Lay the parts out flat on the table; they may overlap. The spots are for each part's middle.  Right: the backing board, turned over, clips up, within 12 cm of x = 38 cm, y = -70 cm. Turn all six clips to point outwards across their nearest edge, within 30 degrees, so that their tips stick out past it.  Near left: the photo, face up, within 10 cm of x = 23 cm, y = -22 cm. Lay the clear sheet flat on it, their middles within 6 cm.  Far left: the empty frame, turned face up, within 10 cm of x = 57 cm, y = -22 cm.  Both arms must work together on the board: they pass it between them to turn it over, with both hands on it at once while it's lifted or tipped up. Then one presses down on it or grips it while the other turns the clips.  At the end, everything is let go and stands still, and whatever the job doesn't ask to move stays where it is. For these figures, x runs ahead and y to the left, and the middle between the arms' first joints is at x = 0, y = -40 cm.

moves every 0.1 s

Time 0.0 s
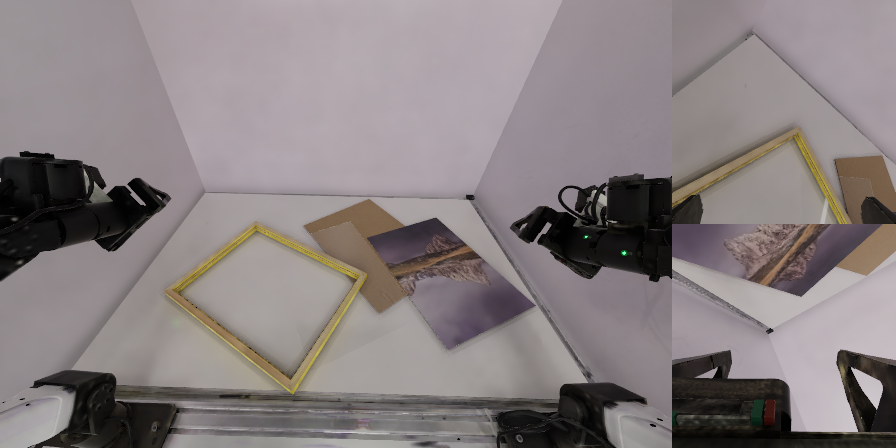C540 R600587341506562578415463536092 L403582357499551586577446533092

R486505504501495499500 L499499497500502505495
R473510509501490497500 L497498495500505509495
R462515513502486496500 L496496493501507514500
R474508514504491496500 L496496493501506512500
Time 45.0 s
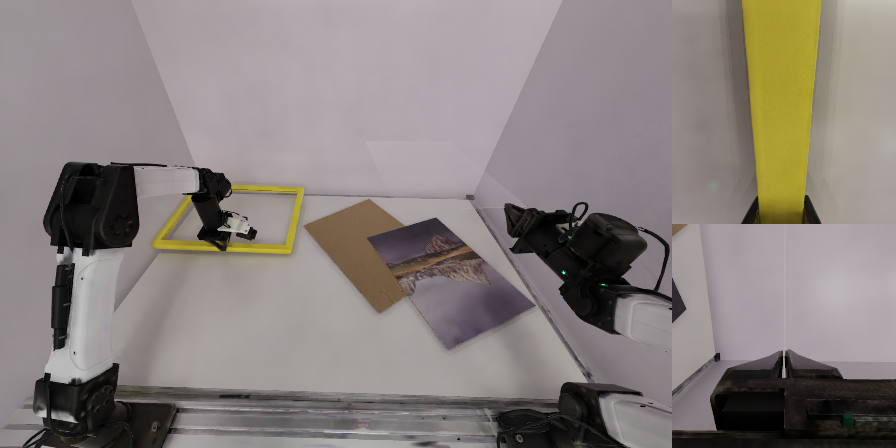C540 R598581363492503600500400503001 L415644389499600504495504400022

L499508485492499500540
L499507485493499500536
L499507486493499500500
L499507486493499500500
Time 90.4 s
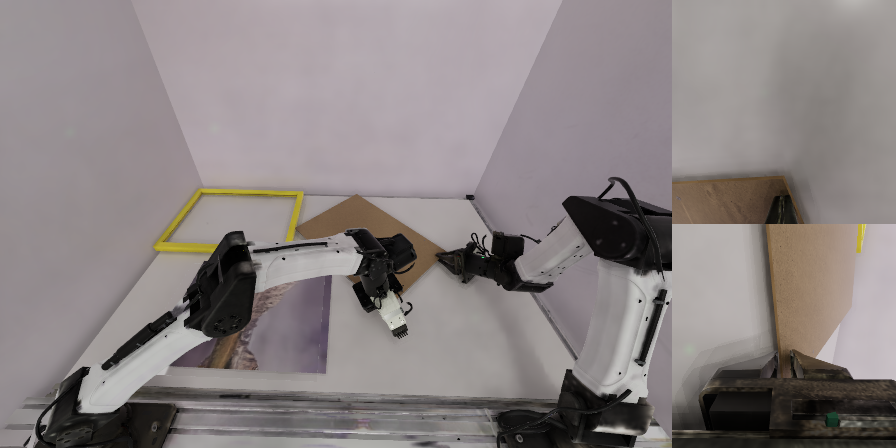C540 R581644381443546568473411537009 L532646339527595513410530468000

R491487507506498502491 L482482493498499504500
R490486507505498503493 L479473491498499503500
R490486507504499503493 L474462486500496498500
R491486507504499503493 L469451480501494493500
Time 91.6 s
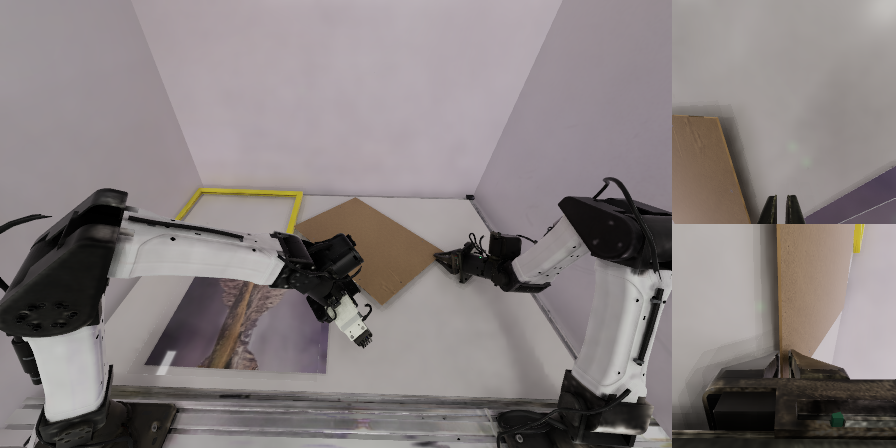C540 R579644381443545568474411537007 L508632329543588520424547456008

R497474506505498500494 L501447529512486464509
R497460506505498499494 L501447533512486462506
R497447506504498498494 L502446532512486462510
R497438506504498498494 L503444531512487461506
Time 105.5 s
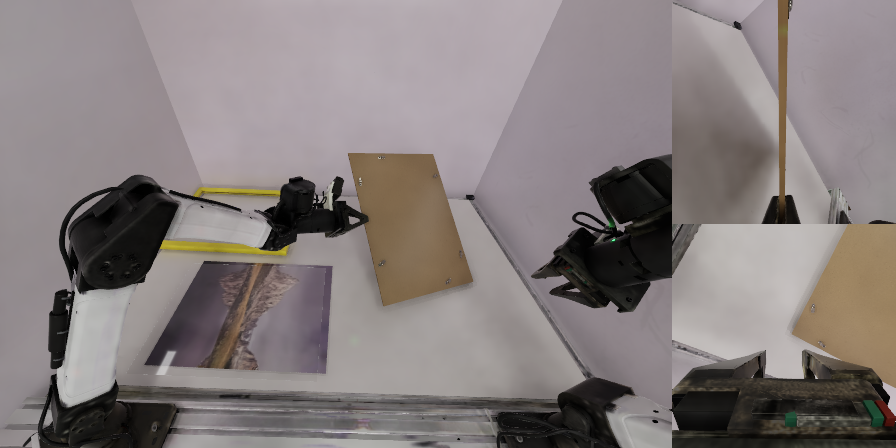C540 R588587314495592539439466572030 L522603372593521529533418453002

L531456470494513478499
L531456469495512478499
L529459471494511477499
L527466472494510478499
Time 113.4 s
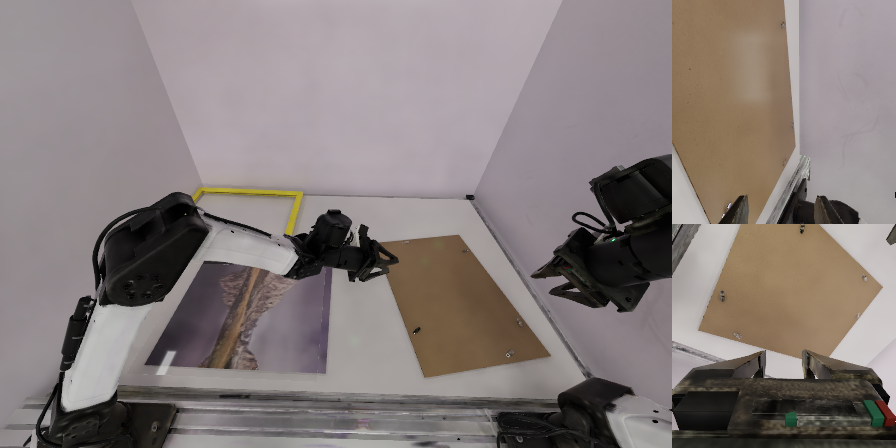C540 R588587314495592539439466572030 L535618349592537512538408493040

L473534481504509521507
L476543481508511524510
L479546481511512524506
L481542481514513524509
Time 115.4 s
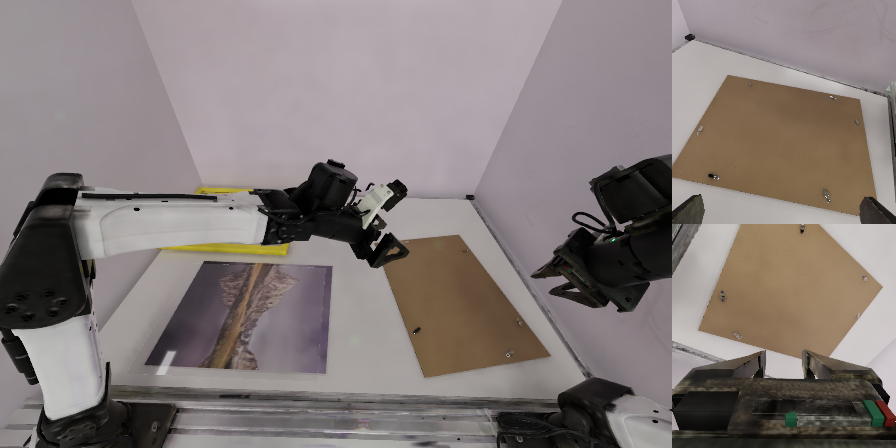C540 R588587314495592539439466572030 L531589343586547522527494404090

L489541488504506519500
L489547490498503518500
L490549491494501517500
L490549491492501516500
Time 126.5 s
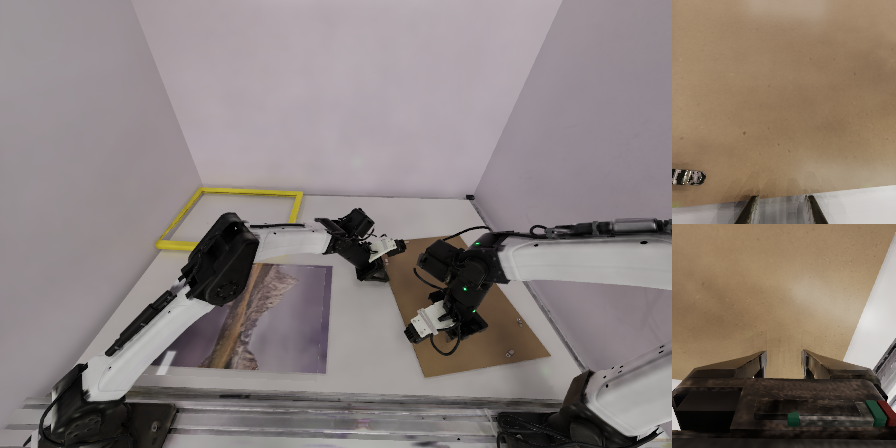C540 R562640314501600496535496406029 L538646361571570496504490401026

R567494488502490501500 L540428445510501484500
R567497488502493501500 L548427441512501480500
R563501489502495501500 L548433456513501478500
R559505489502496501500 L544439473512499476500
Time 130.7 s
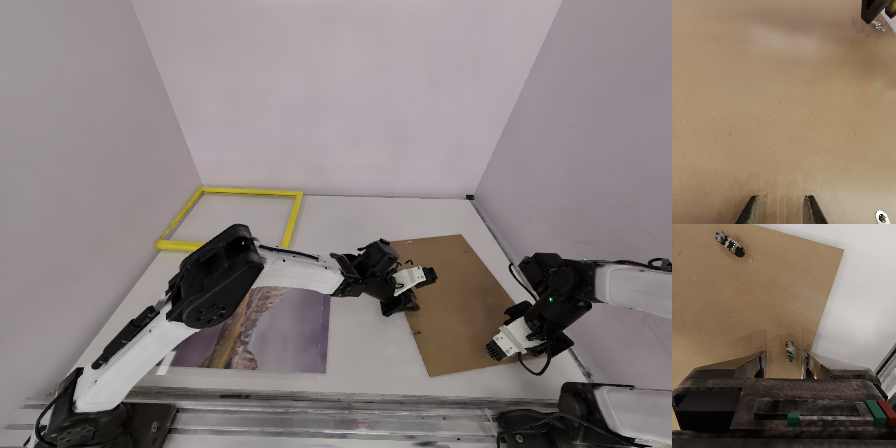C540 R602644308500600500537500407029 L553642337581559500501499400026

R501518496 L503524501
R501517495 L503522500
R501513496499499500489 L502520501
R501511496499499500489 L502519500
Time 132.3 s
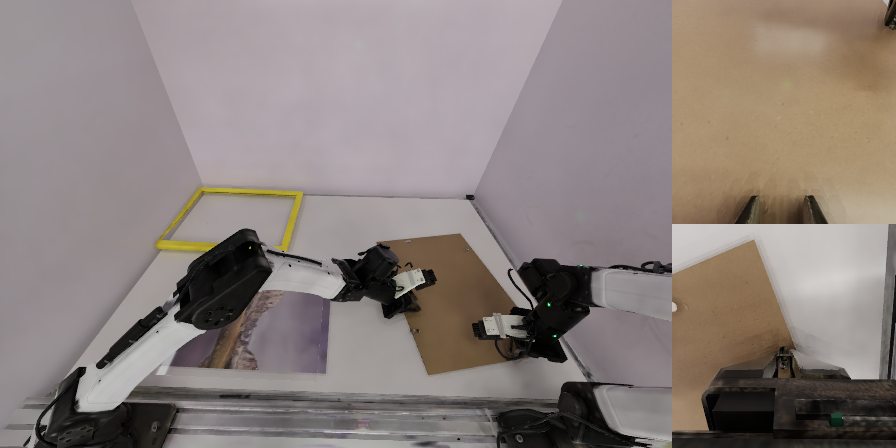C540 R602647306499600497470497405007 L554646338582557503503500400026

R498505498501583500500 L496509497499500503500
R498504499501583500500 L496509497499500503500
R498504500501583499500 L496509497499500503500
R498504501502582499500 L496509497499500503500
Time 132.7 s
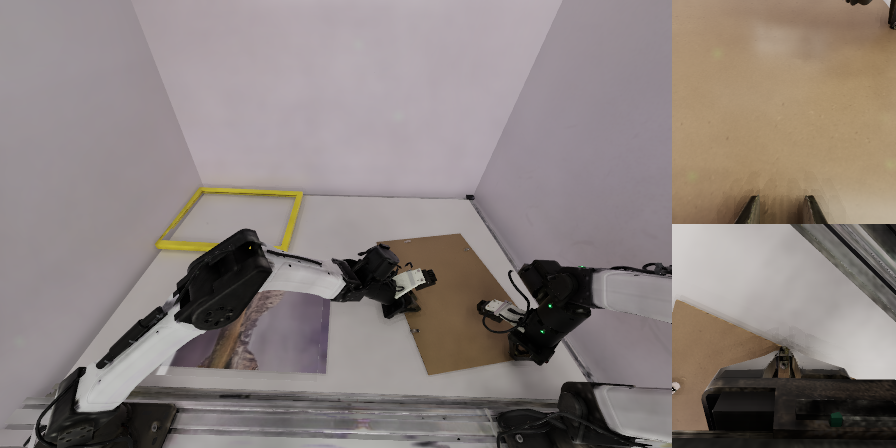C540 R600647305498600496413496450007 L554646338582557503503500400026

R499503502502561499500 L496509497498500503500
R501502502502540498500 L496509497498500503500
R502499503502522498511 L496508497498500503500
R502497503502512498511 L496508497
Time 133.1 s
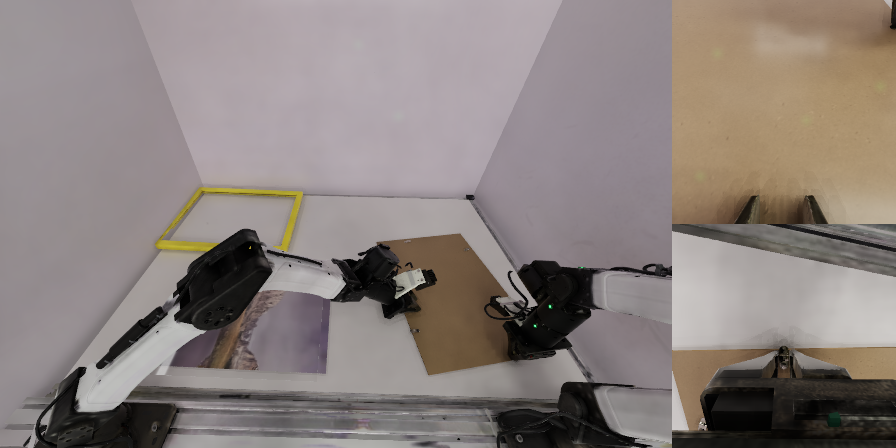C540 R599647306497600497401496487012 L554646338582557503503500400026

R503493503502507498519 L497507498
R503489503502504497511 L497507498
R503483503502503497509 L497506498
R503478503502502498500 L497507498
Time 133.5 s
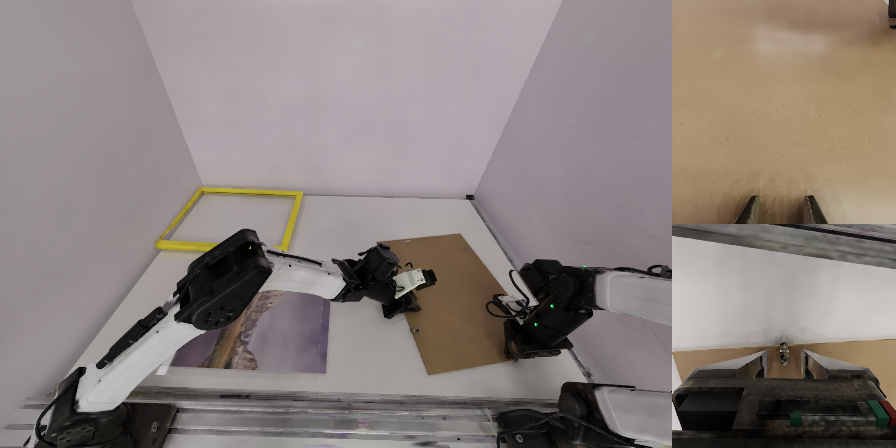C540 R599645306497600499400497491028 L554646338582557503503500400026

R510475511501506498500 L497507498
R516475517500509498500 L497507498
R526480527499514498500 L497506498
R532486534498516499500 L497507498
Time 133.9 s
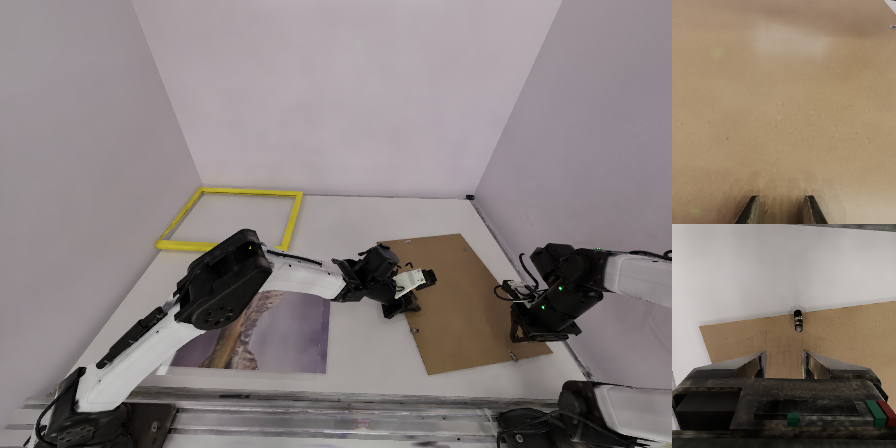C540 R603640312498600501400498498029 L554646338582557503503500400026

R535495538498515499500 L497507498
R536501541499514499500 L497507498
R531508539501510498500 L497507498
R528512537502508498500 L497506498
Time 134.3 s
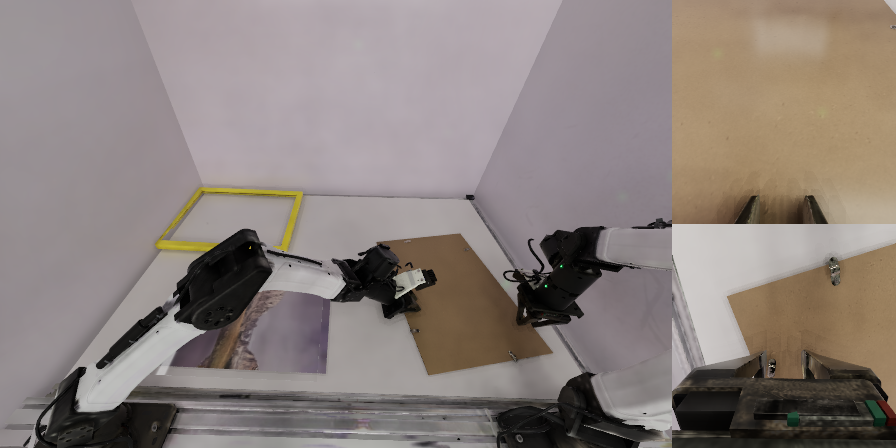C540 R613641322496600496401497514029 L554646338582557503503500400026

R519507527503504497500 L497506498
R513501518503503497500 L497507498
R508495512504501497500 L497506498
R506494509503501497500 L497507498
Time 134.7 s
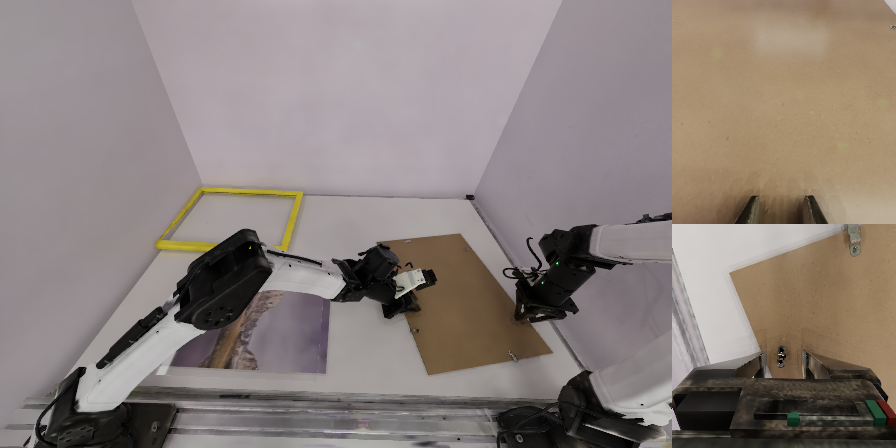C540 R616644327497600497402497517029 L554646338582557503503500400026

R506494508503501498500 L497506498
R506494508502501498500 L497507498
R505494507502501498500 L497506498
R504496504 L497506498
L497506498
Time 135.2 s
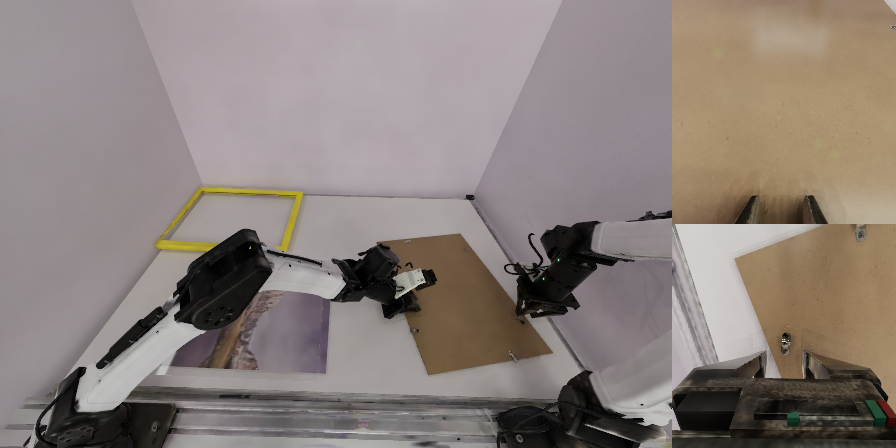C540 R618643329498600499402499517029 L554646338582557503503500400026

L497506498
L497506498
L497507498
L497506498
R498503501 L498504498499500501500
R496507502 L499501499500500500500
R496510502
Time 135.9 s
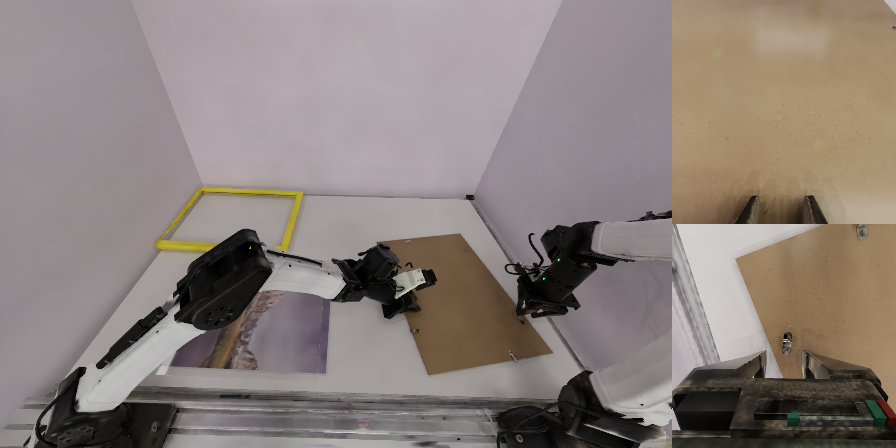C540 R618643329499600499402499518029 L554646338582557503503500400026

R496514500
R496517498 L499502499
R496520496 L499502499
R495518494 L499502499
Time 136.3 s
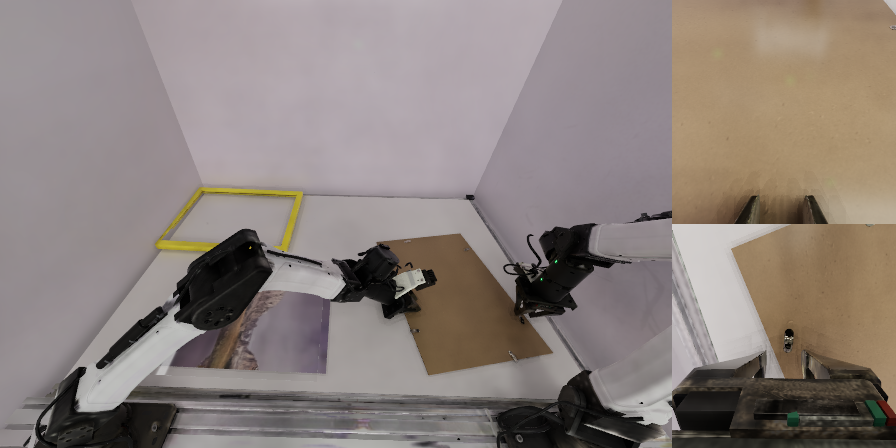C540 R619645330499600501402499519029 L554646338582557503503500400026

R495516495 L499502499
R495513494498500501489 L499502499
R495512494498500501489 L499502499
R495511493497500501479 L499502499
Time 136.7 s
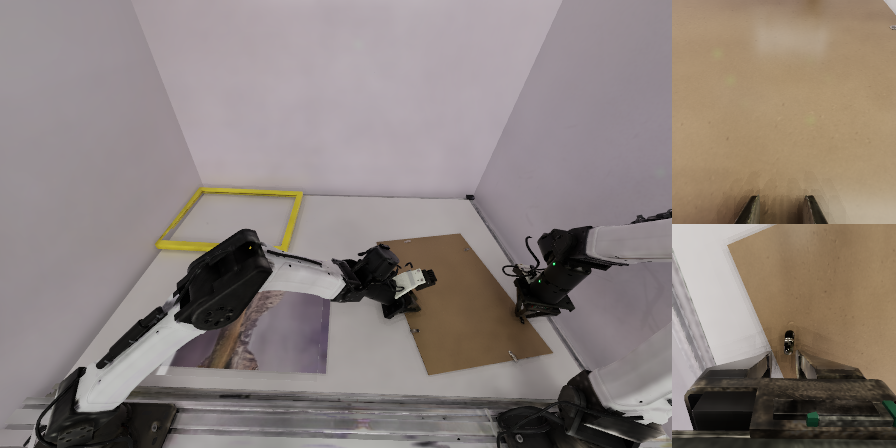C540 R619647331499600501402499519016 L554646338582557503503500400026

R494510493497499501486 L499502499
R495509493497499501493
R496509493497499500500 L499502499
R497509493497499500500 L499502499
R497509493497499500500 L499502499
R498509492497478500500 L499502499
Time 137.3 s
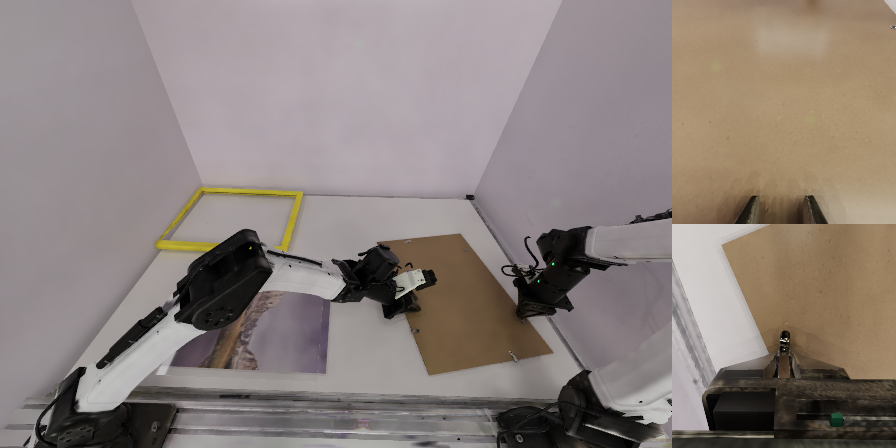C540 R618647331499600502402499518007 L555646338582557503504501400026

R499508492497457500500 L499502499
R499508493497437500500 L499502499
R499507493497427499500 L499502499
R501507494497421499500 L499502500
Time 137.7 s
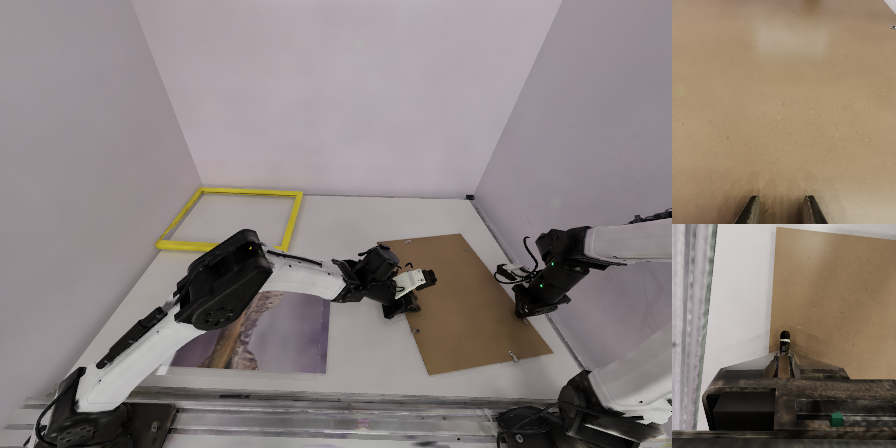C540 R617647330498600501405499468007 L555646338582557503504501400026

R502506494497419499500
R503506495498418499500 L499502499
R504505496498417498500
R505505498498417498500 L499502499
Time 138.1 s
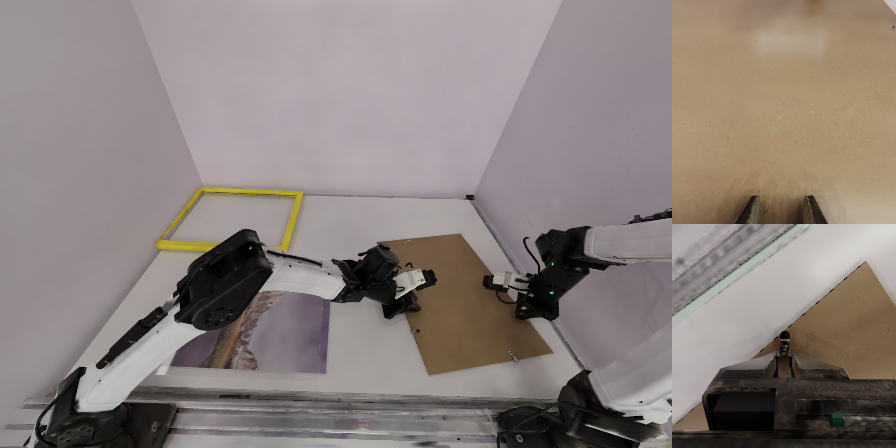C540 R617647329496600500452498412007 L555646338582557503504501400026

R506504499499416497500 L499502499
R506503500499438497500 L499502499
R507502501499460497500 L499502499
R507500502500478497511 L499502499
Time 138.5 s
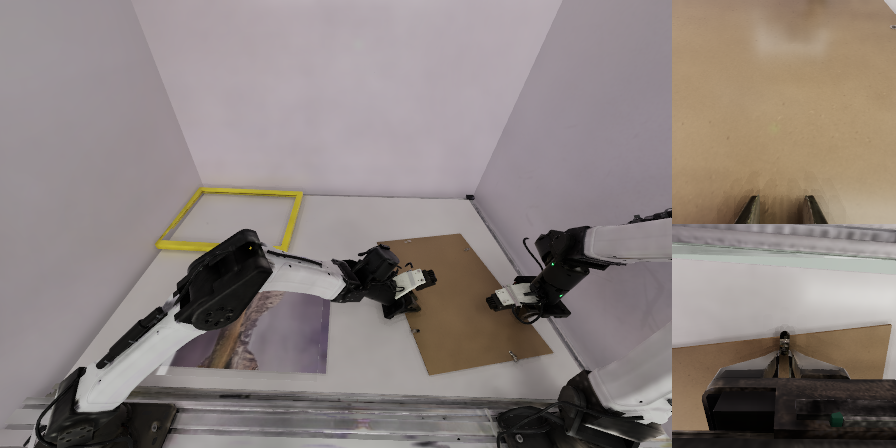C540 R617647328496600499505499400008 L555646338582557503504501400026

R507498502500488497511 L499502499
R507493503500493498519
R505489505501496499511 L499502499
R504483506501497499509 L499502499
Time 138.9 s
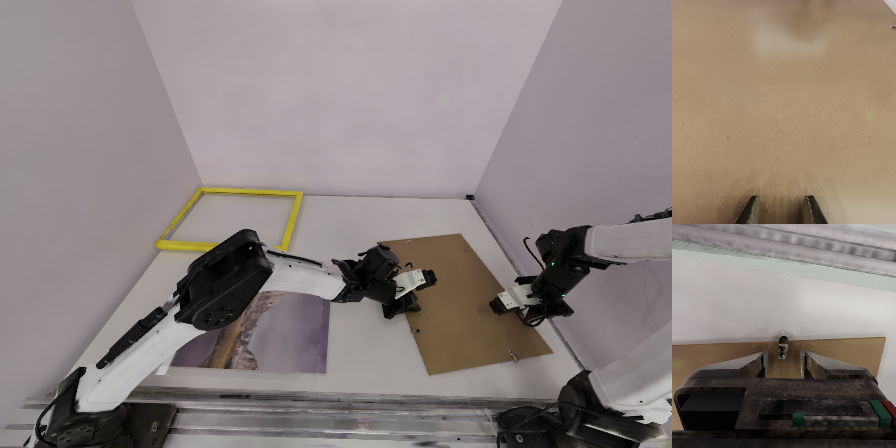C540 R619646328499600498511498401027 L555646338582557503504501400026

R502478505 L499501499
R499477510500517501512 L499502499
R496477515500537501511
R492479527500553501507 L499502499
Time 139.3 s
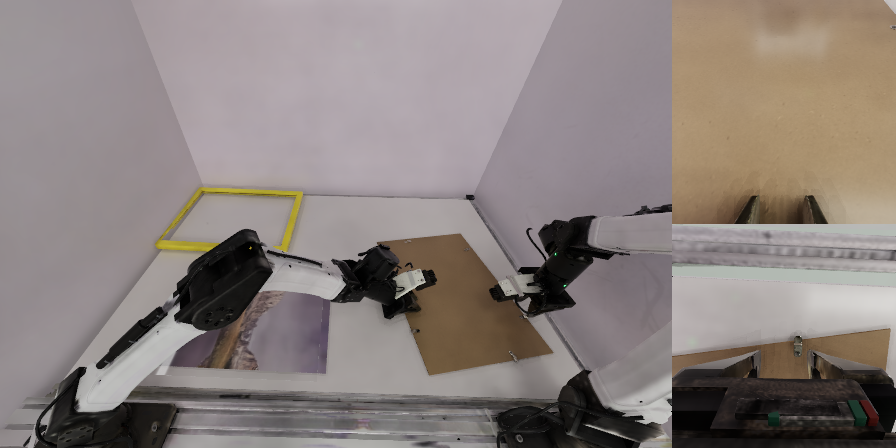C540 R620641333500600500494500400039 L555646338582557503504501400026

R489484534499562502500 L499502499
R485490540498566503500 L499502499
R485493543497568503500 L499502499
R484494548498570503500 L499502499
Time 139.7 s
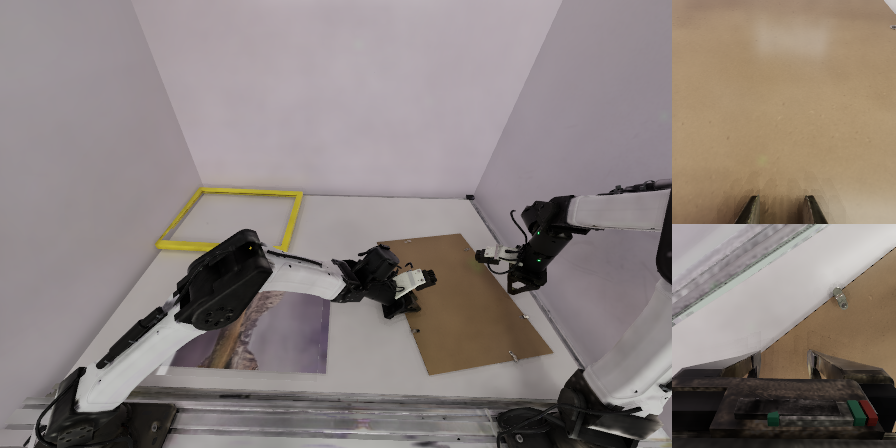C540 R618639345501600501447501415039 L555646338582556503504501400026

R484494552498571503500
R484496553498572503500 L499502499
R484497552497573503500
R484500549497573503500 L499502499
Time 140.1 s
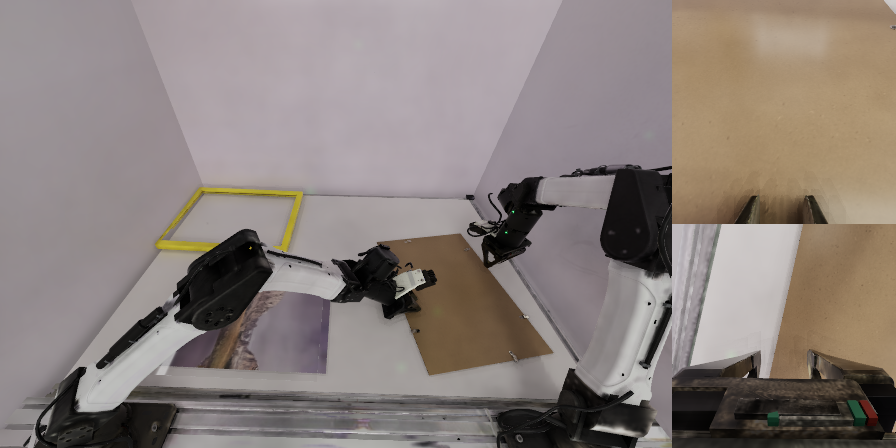C540 R614639368501600502404501473039 L555646338582556503504501400026

R484501546497574503500 L499502499
R485503540497575503500 L499502499
R485504536497576503500 L499502499
R487505528497576503500 L499502499
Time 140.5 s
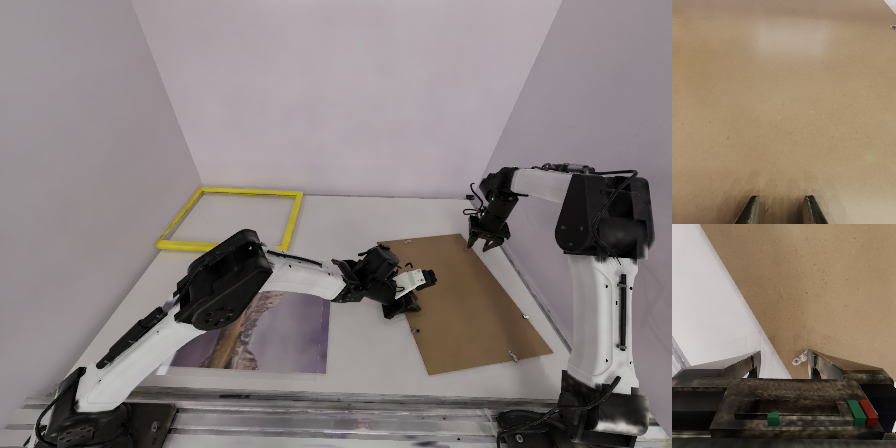C540 R611642386501600502408500540039 L555646338582556503504501400026

R488506522496577503500 L499502499
R491503509496557503500 L499502499
R494499500496536502500 L499502499
R495496493496519502500 L499502499
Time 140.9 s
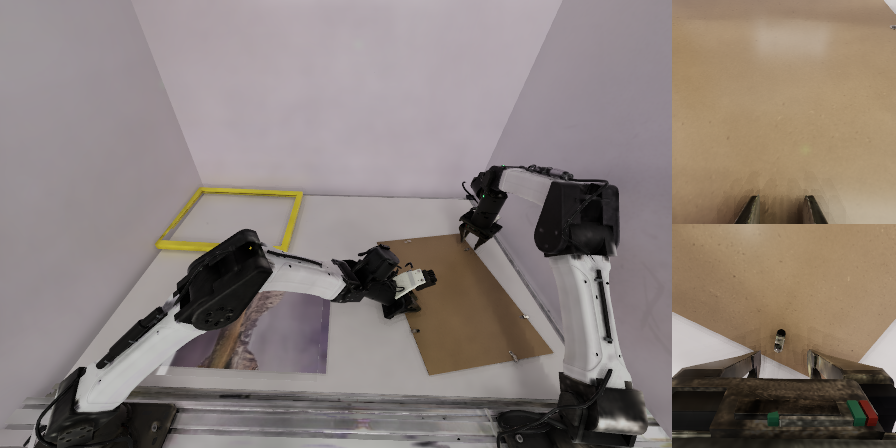C540 R610644392501600501439500579039 L555646338582556503504501400026

R495494494497509502500 L499502499
R495494497498504502500 L499502499
R495494498 L499502499
R496496498 L499502499
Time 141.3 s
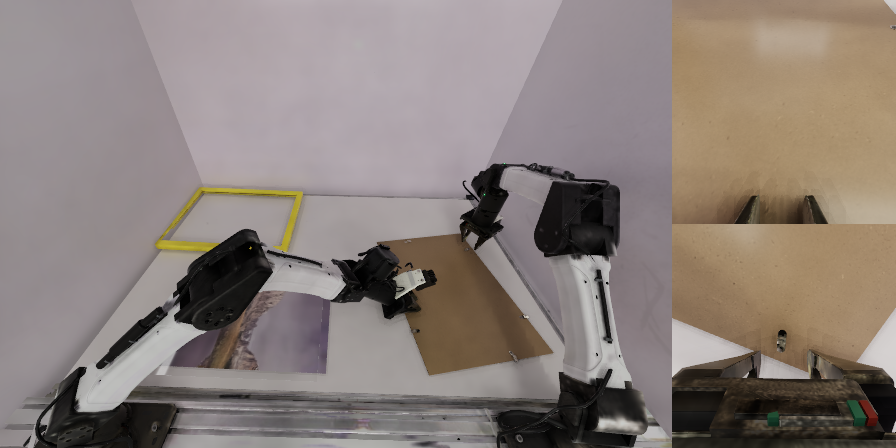C540 R610643391500600499446501584039 L555646338582556503504501400026

R496499497 L499502499
R497502497
R498501499 L499502499
R499501500 L499502499
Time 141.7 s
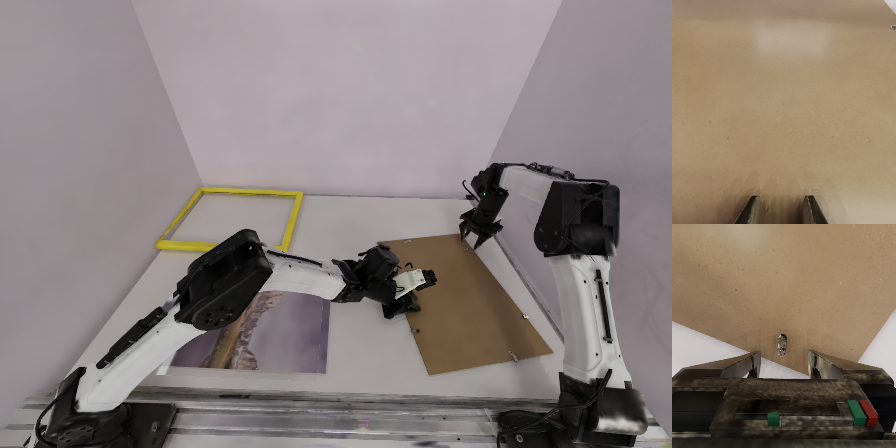C540 R609643390499600498446501584039 L555646338582556503504501400026

R500501500 L499502499
L499502499
L499502499
L499502499
R501503501
R501507501 L500502500
R501510501 L500502499
R501513501
R501516500
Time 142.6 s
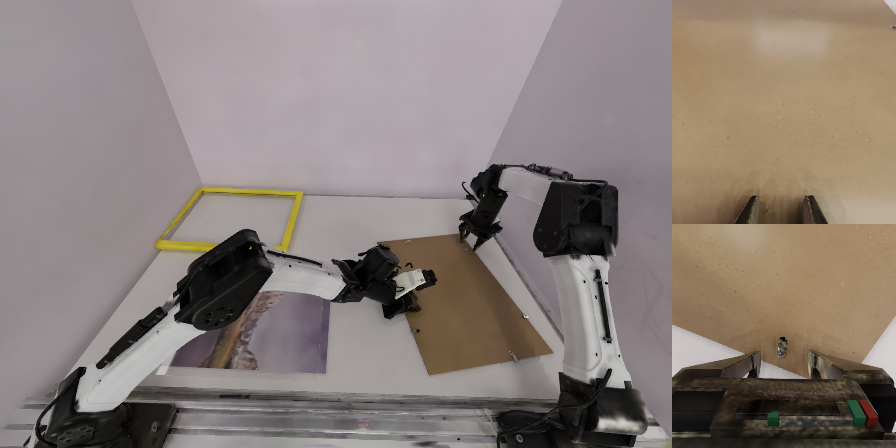C540 R609644390499600498446501584039 L555646338582556503504501400026

R501518500
R501517500
R501516500
R501513500500500499479
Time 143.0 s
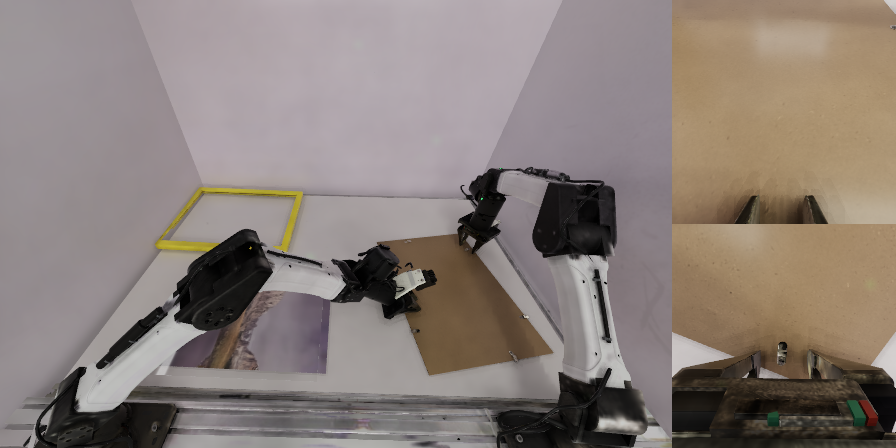C540 R609647390499600498446501584036 L555646338582556503504501400026

R501511500500500499479
R501510498500500499473
R501510498500500499486
R501510498500500500493
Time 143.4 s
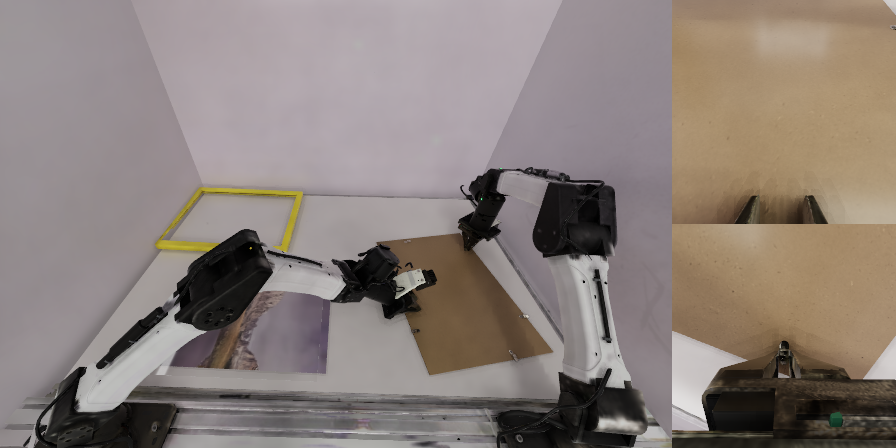C540 R609647390500600498446502584007 L555646338583556504504501400026

R500510499
R500510499
R500510499
R500510499500477500500
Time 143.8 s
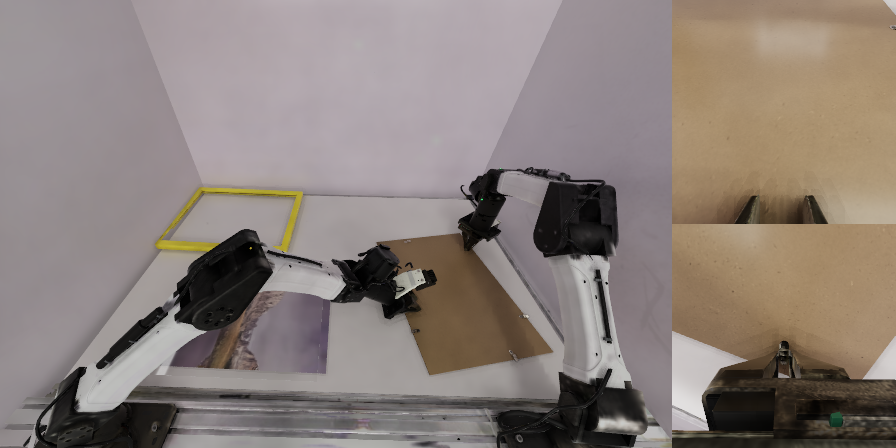C540 R609647390500600498446501584007 L555646338583556504504501400026

R500509498500454500500
R501509498500435500500
R502509498499424501500
R502508498499419501500
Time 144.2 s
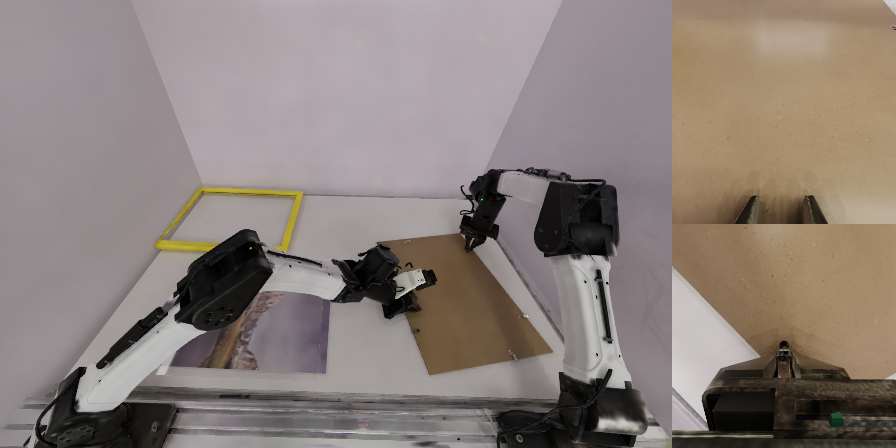C540 R609647389500600499414501551007 L555646338583556504504501400026

R502508499499416501500
R501507499499415501500
R501507500499414501500
R501507500499414502500
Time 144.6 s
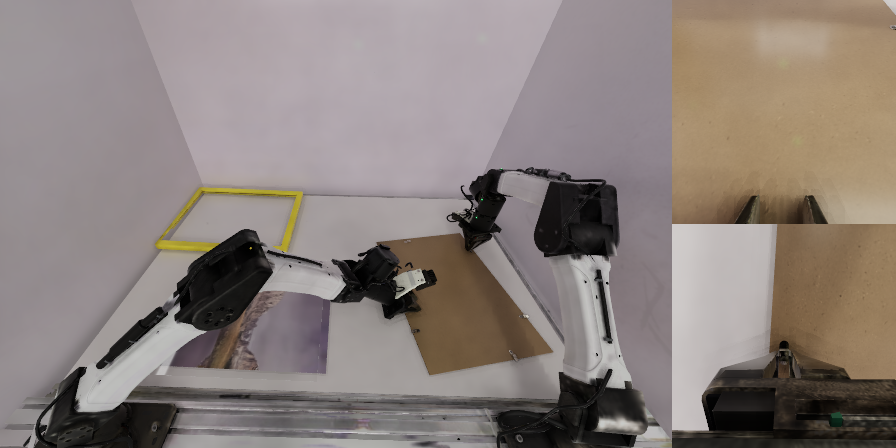C540 R609647388501600498406501467007 L555646338583556504504501400026

R501506501499414502500
R500506501499414502500
R500505501499414502500
R500505502499414502500
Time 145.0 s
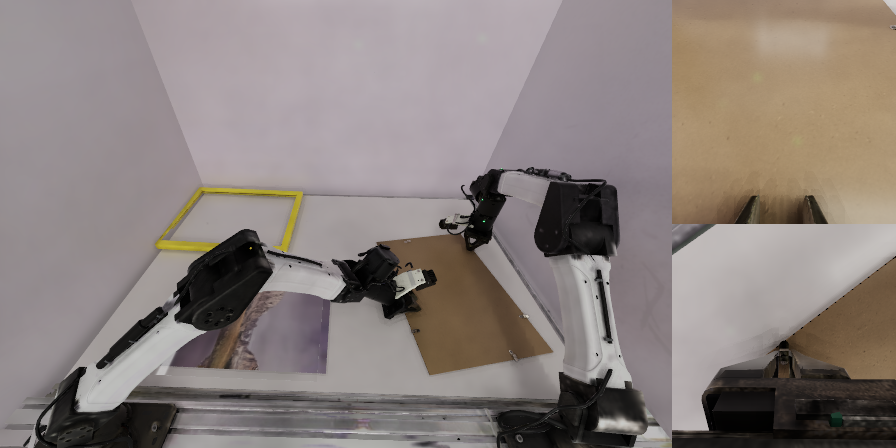C540 R611647388502600499457500410007 L555646338583556504504501400026

R499505503498414502500
R499504502499437502500
R499503502499459503500
R499501501499479503511
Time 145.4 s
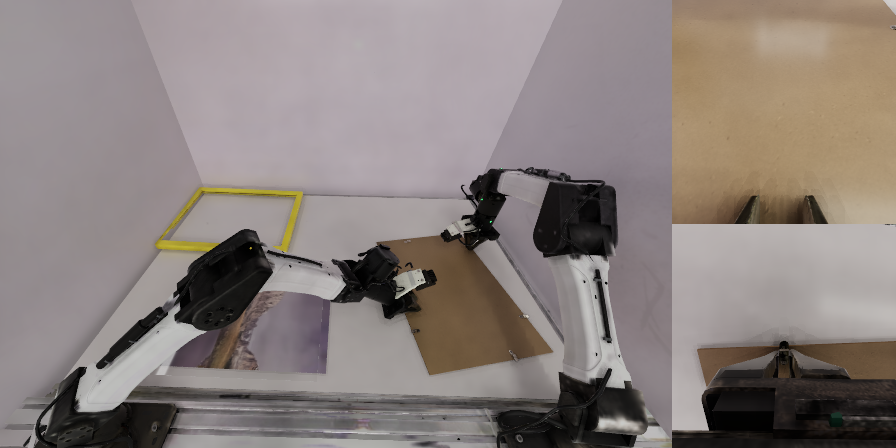C540 R611647388502600498514498401008 L555646338583556504504501400026

R499498501499489503511
R499494501499494502519
R500490500499497502511
R500484498499498502509
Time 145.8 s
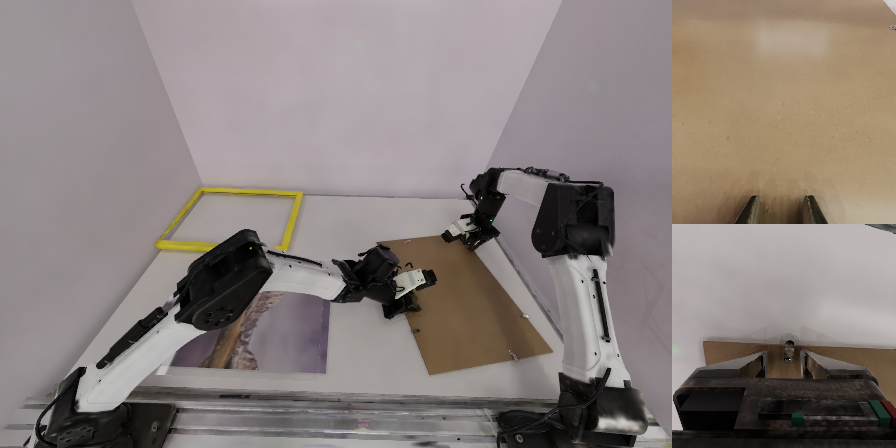C540 R611646389501600499520499402027 L555646338583556504504501400026

R500479497
R494479497499520502500
R488480497499540502500
R478483498499558502500
